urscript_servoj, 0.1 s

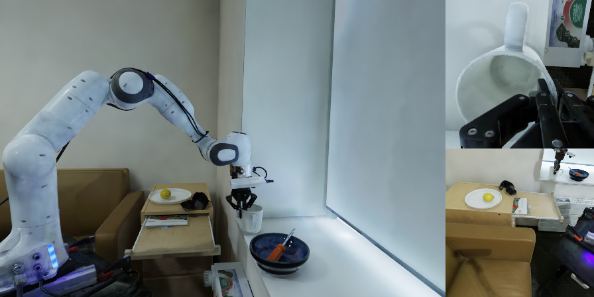R joints -16 40 -13 -97 11 139 -80, 607 -317 73, 3 -3 -100, -70 71 -4, 6. Camera -219 -831 487, 80 59 -14, 60 -80 0
servoj([-0.2736, 0.7023, -0.2303, -1.6959, 0.2006, 2.4289, -1.4009])
rq_move(236)

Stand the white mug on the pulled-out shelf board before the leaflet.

servoj([-0.2736, 0.7001, -0.2297, -1.7007, 0.2006, 2.4348, -1.4013])
rq_move(255)
